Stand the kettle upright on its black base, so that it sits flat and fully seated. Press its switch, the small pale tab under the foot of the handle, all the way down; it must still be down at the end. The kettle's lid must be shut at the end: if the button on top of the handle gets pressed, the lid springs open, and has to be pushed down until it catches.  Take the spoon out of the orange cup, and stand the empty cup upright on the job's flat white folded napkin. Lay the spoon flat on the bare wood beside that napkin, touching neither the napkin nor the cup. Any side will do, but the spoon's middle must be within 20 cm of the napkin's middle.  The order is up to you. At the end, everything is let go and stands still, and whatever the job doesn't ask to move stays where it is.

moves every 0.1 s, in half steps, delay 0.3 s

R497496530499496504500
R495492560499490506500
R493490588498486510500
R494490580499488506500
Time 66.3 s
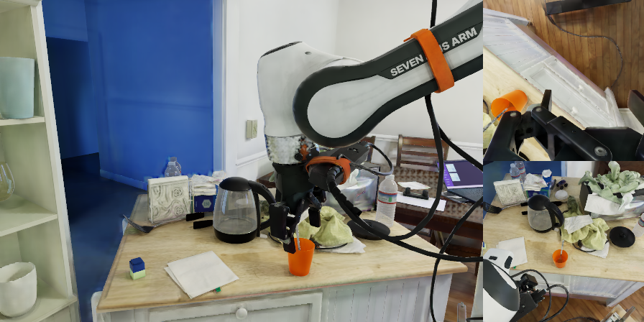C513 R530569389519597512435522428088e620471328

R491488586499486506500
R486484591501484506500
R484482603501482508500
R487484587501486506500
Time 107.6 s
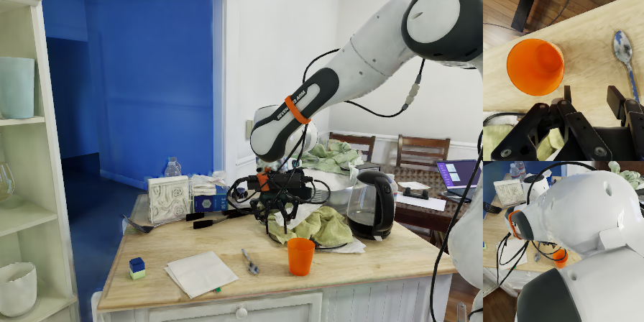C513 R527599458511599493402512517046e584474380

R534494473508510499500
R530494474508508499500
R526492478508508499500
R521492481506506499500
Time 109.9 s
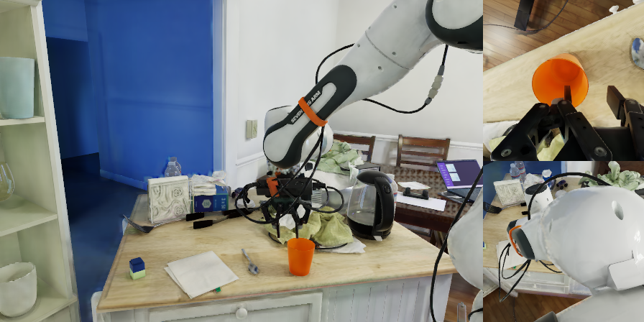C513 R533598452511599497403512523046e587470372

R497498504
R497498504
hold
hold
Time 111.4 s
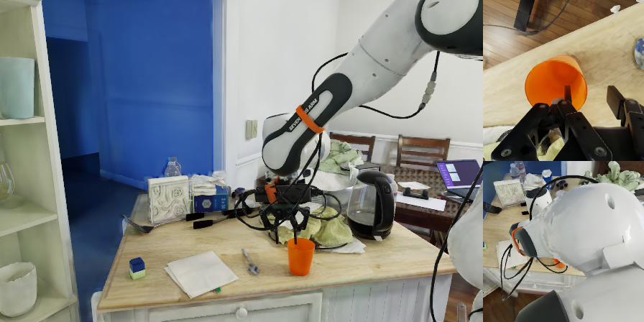C513 R533605453512599496403513523046e585472377

R507506497504502503460
R505502497504502503460
R505502497504500503460
R507502495502500500467
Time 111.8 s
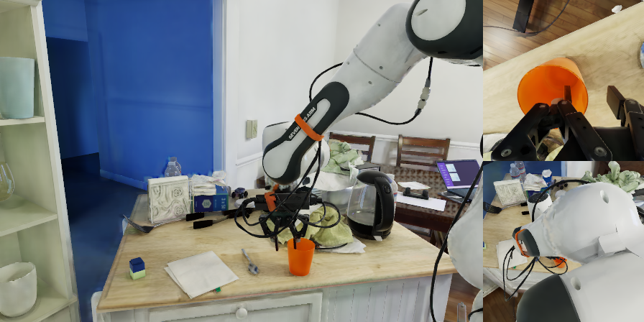C513 R533608453512599496403513523044e584473379

R507500495502500500477
R505496495502500500487
R501494496
R501496494
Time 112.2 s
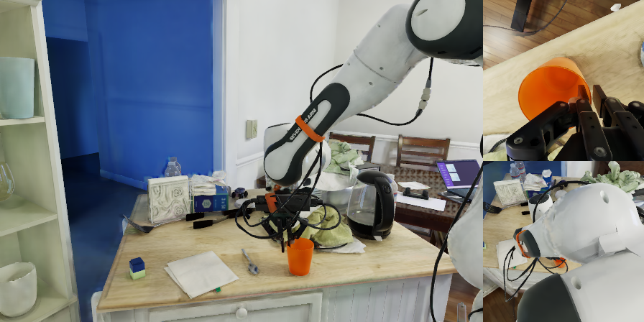C513 R533609453511599496403512523004e584473379

R501496496
R500496498
hold
hold
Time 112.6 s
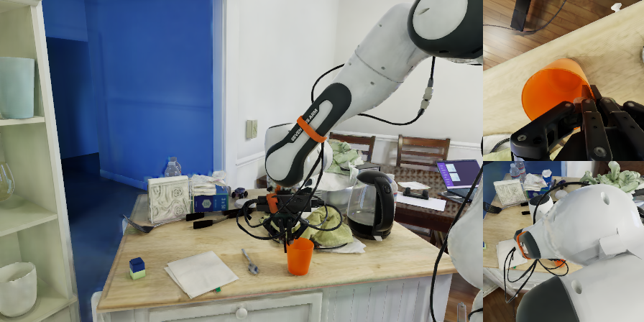C513 R533609453511599497403511523004e585473379

hold
R498474500
R498450498
R498428498
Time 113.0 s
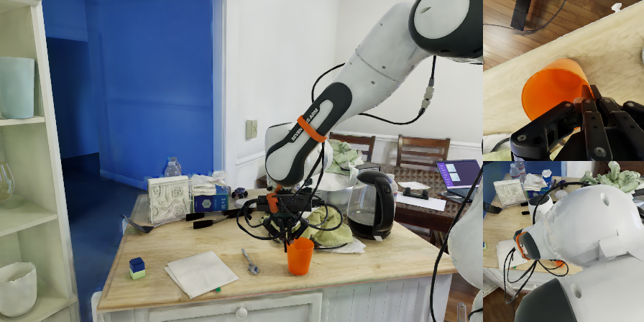C513 R533609453511599497403511523004e585472378

R501414494
R499432492494500499497
R497456491492498499497
R495480491492496501497
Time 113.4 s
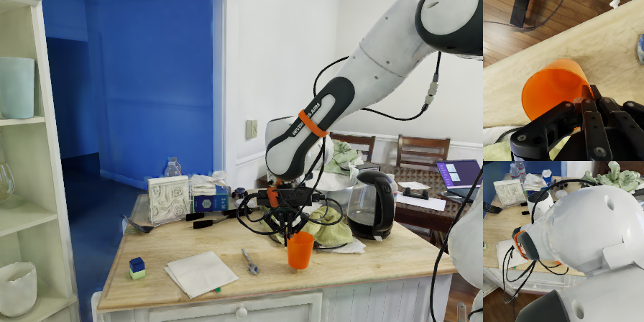C513 R534602454511599500404511525004e586471374

R493494493490496500497
R493500493490496500497
R493500495490496500497
R492498499492496501497
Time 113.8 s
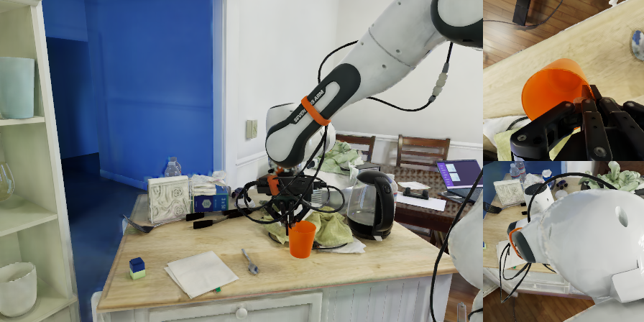C513 R534596453511599501404511525004e587469370

R491498503
R493502505
R495506503
R497506504
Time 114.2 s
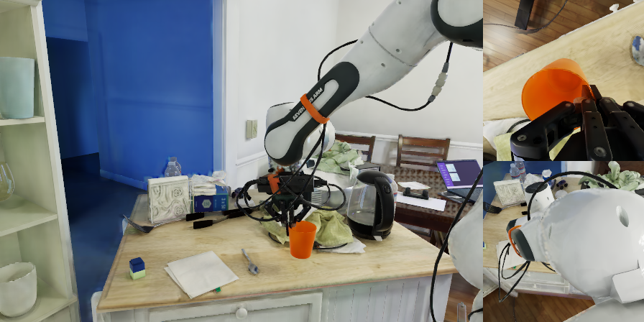C513 R534595452511599498403512523004e587470370

R500506502
hold
hold
hold
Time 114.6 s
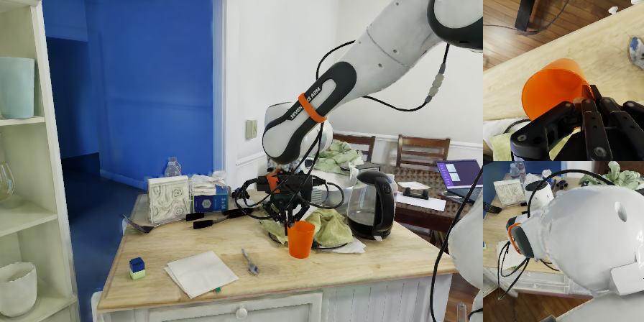C513 R533596452511599496403512523004e587470371

hold
hold
hold
hold
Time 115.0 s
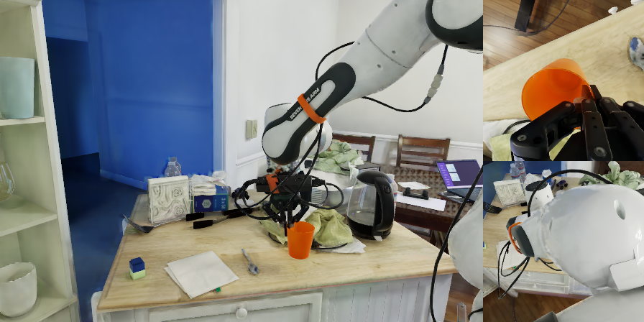C513 R533596453511599496403512523004e586470372

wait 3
R472496500502506500497
R441496499502512500497
R413496499502518500497
R397500499500522500497
R391504500498522498497
R392508504496522497497
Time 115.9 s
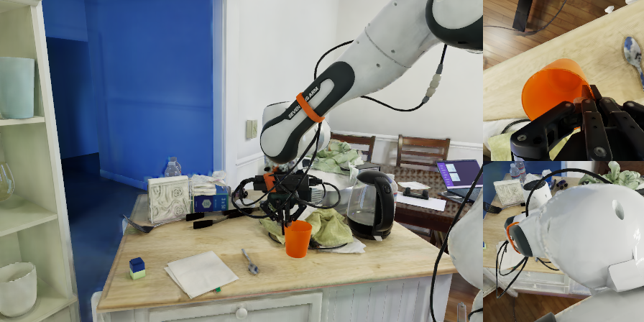C513 R528595452510599497404510526004e585471372

R420512508496518497497
R422514510499518496497
R419516512499520496497
R407514510499522494497
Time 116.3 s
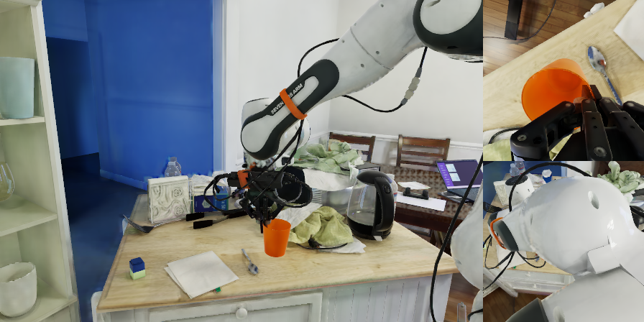C513 R515594451509600496406510533004e582473376

R426514509499516494497
R422516508501518494497
R418518510501520494497
R411518511501522494497
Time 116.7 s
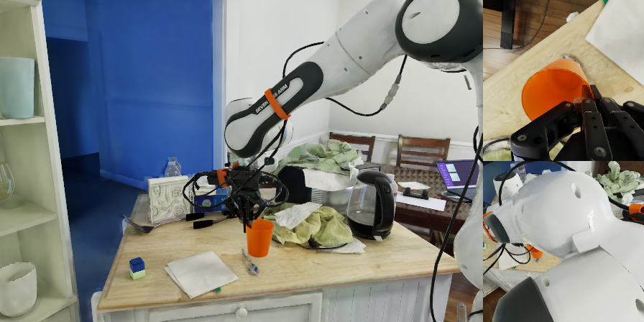C513 R502594451508600494409510541004e577476382

R401522511501522494497
R397526513501522494497
R399528513501522494497
R401532515501524494497
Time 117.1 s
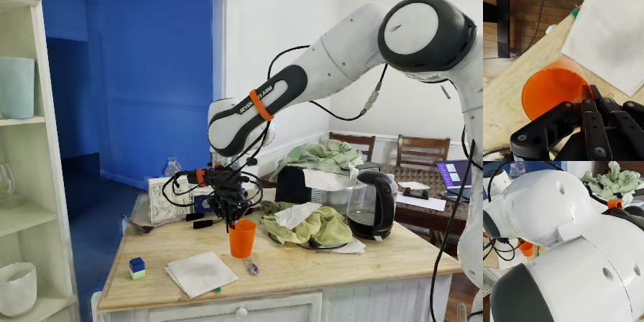C513 R490594451507599492413510549004e572481386

R408532516501526492497
R423532517503524492497
R437538517503518492497
R451542515503512492497
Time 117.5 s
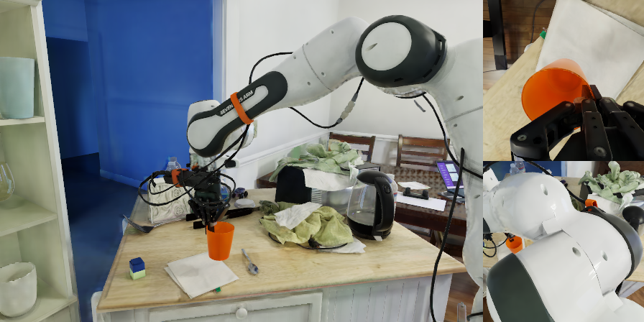C513 R476596451506599490418510557004e565488391

R461542514503508492497
R474542512505506493497
R482540511505504493497
R488536510505504493497
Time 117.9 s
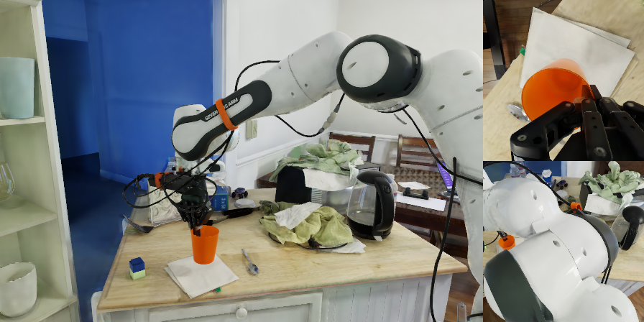C513 R468599451505599489422511562004e559493394

R491534509505504495497
R493534509507504495497
R493534509507504495497
R491532509507504495497
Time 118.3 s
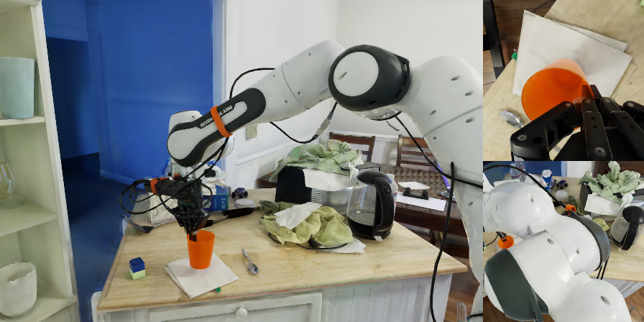C513 R467603452506599489422512562004e557497396

R488526510507504497497
R488522510509504497497
R488520510509504497539
R490518511509504497539
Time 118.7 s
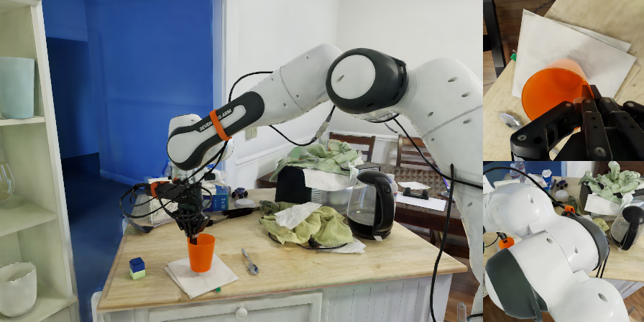C513 R467605451507599488423513562004e556498396

R490518511509502497537
R491518509507502497527
R491514505504502499517
R495508503502502500508
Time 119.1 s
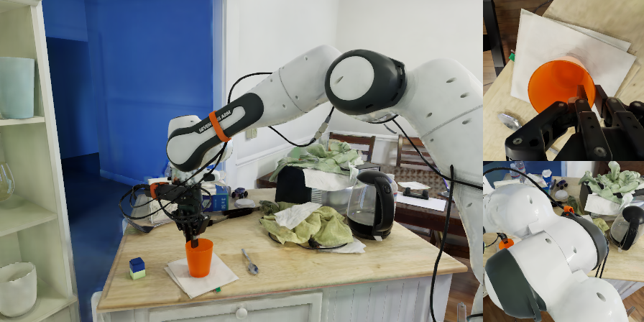C513 R466606452507599490423512563025e556498396

R499502504
R502496502
R502496502
R502496498
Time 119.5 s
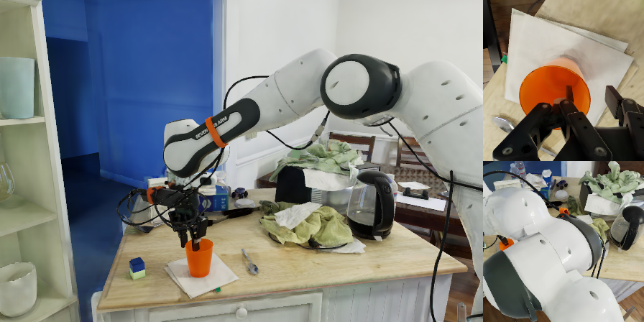C513 R465608452508599491424512564043e554499396

R503498496
R503498496
R503498496
R503498496
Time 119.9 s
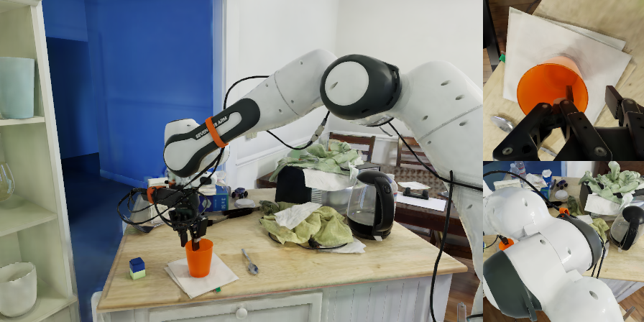C513 R465608453508599492424511564043e554499396

R505498497
R503498496
R505498497
R503498496
R503498496
R503498496
R503498496
R503498496
R503500496
R505500497
R505500497
R505500497
R503500496
R503498496
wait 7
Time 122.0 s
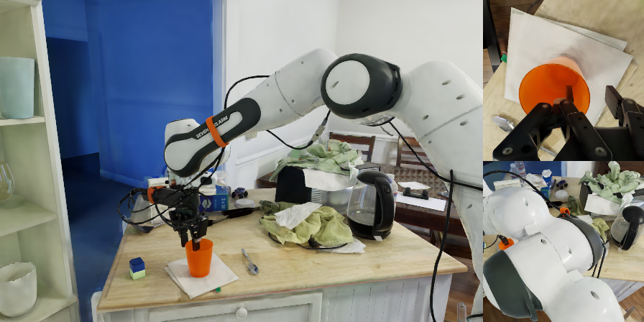C513 R465608453508599491424511564043e555499396

hold
R502466502505500495500
R504430503512502490500
R521408505516502486500
R537400510523504483500
R562422516525506482500
R584450519525508482500
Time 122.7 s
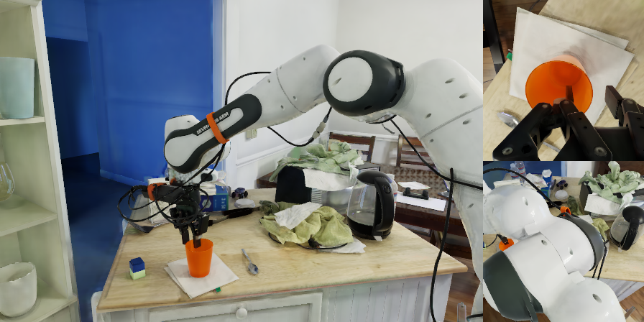C513 R467602452510599493424512563043e556496394

R590474518521506483500
R599486517521506485500
R599490515520506487500
R601488517522506489500
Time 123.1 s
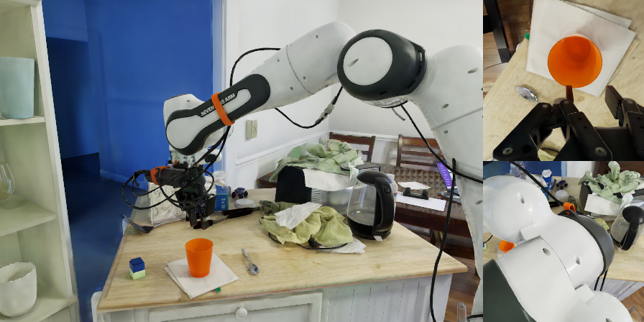C513 R475591454517599501425512565043e560489389

R573490515519506493500
R573488515519504495500
R574488517521504495500
R586488521521504493500
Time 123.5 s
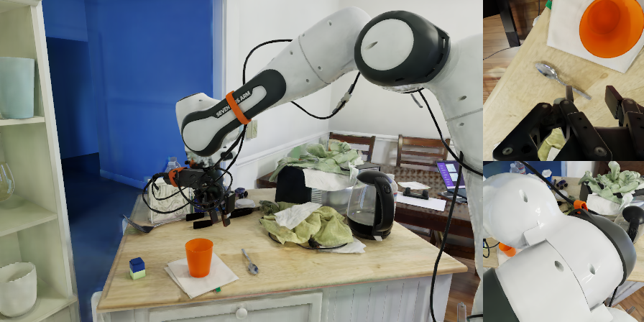C513 R488590455523597505427514567043e564484385

R566490518519504495500
R568488518519502495500
R570486519521502495500
R580486522523502495500
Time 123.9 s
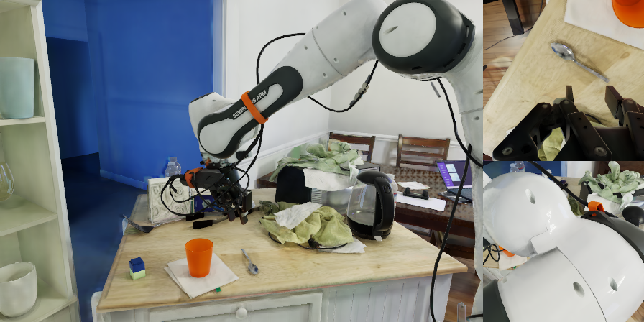C513 R502588456529595509429515569043e570478380

R562488520519502497500
R564486520519502497500
R568484520521502497500
R577482524523502495500
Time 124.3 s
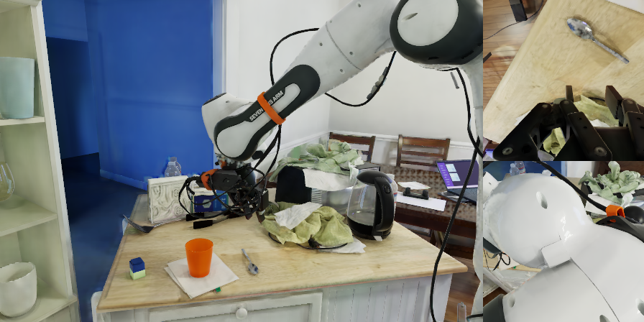C513 R514587457533593514430514570043e575475376

R559486521519502497500
R562484520519500497500
R565484522521500497500
R575482524523500495500
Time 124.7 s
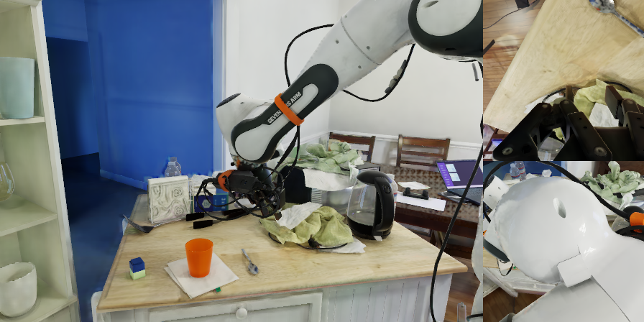C513 R524586458537591518431513571043e579472372

R558484521519500497500
R559484521519500497500
R563482524521500497500
R573482525521500495500
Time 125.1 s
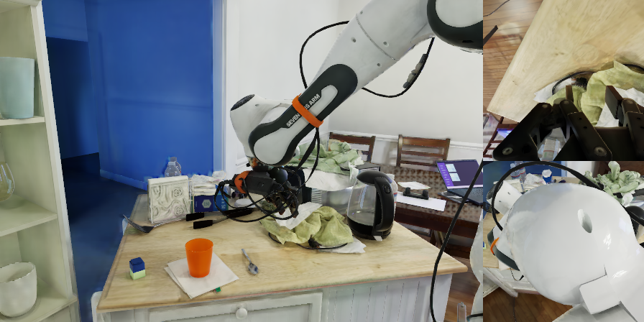C513 R536584459541589522433513573043e583470368

R555484523518500499500
R553484522518498499500
R555482525518498499500
R563482526519498497500
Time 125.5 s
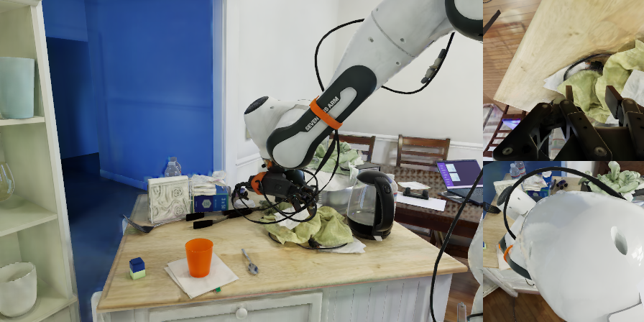C513 R550582461545585526434512574043e588468364

R571482527519498497500
R577486528521498497500
R579490528521498497500
R581494528521498497500
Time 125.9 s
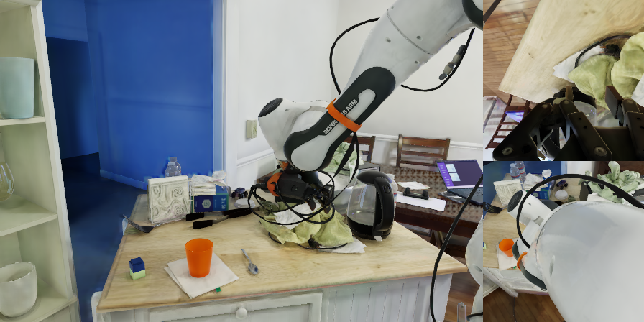C513 R559581462548583529435511575043e592467361

R559494525518498499500
R557500527521498497500
R558506529521498495500
R556510531521498495500
